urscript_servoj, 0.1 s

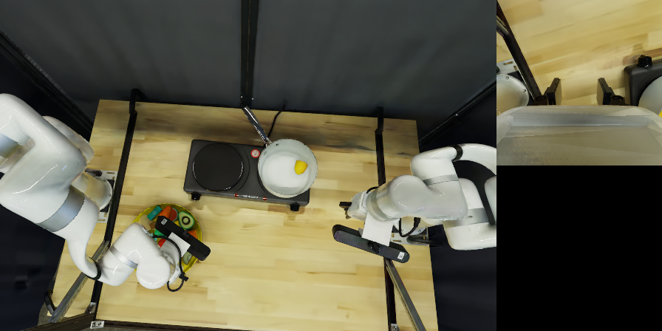R joints 11 -51 -21 1 71 -65, -45 -303 201, 0 0 -100, 26 96 0, 45. L joints -35 1 -36 -1 43 -94, -204 245 51, 7 13 -99, 49 86 15, 67. Camera -204 3 1084, 31 1 -95, 7 -100 1
servoj([0.1862, -0.8889, -0.3588, 0.0101, 1.2470, -1.1265]) # right
rq_move(124) # right
servoj([-0.6053, 0.0173, -0.6318, -0.0218, 0.7561, -1.6355]) # left
rq_move(62) # left

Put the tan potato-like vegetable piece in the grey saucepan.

servoj([-0.5937, 0.0534, -0.6357, -0.0192, 0.7267, -1.6262]) # left
rq_move(60) # left
